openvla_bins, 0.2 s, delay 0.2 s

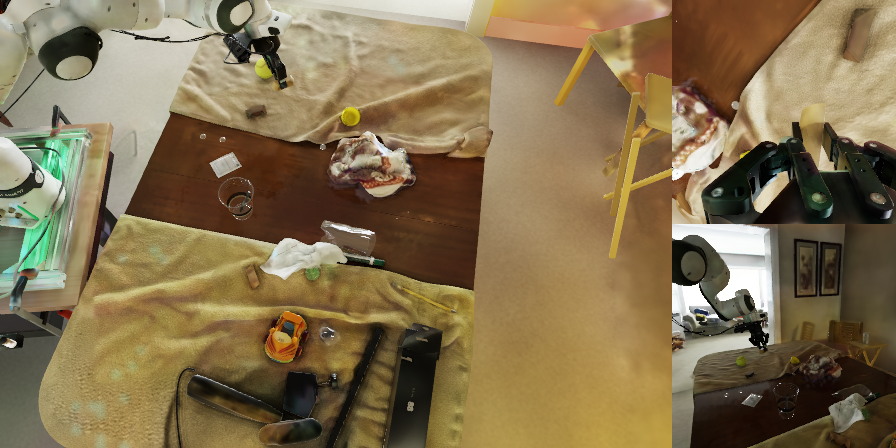R -162 -421 1457, 23 61 75, -44 -62 64, 26. Camera 1252, 0 -46 -89

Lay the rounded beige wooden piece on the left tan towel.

127 139 156 127 131 132 0
